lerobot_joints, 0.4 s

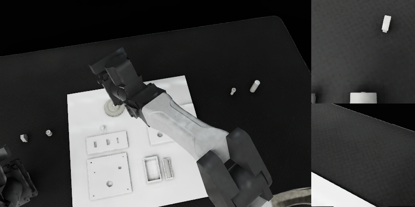R joints 26 138 111 -10 1 0, 565 30 52, 72 35 -60, 44 -90 0, 13. L joints 7 90 43 -5 -6 -6, 343 308 27, 60 18 -78, 28 -96 -1, 29. Camera 145 -1 763, 44 -10 -89, -22 -98 0
{"right_j1.pos": 26.4, "right_j2.pos": 138.4, "right_j3.pos": 111.2, "right_j4.pos": -9.9, "right_j5.pos": 0.6, "right_j6.pos": 0.2, "right_grip.pos": 17, "left_j1.pos": 7.5, "left_j2.pos": 90.1, "left_j3.pos": 43.3, "left_j4.pos": -5.1, "left_j5.pos": -5.6, "left_j6.pos": -6.4, "left_grip.pos": 40}

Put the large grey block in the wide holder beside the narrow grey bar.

{"right_j1.pos": 26.4, "right_j2.pos": 138.8, "right_j3.pos": 111.0, "right_j4.pos": -10.3, "right_j5.pos": 0.6, "right_j6.pos": 0.2, "right_grip.pos": 0, "left_j1.pos": 7.4, "left_j2.pos": 90.3, "left_j3.pos": 43.5, "left_j4.pos": -5.1, "left_j5.pos": -5.6, "left_j6.pos": -6.5, "left_grip.pos": 0}
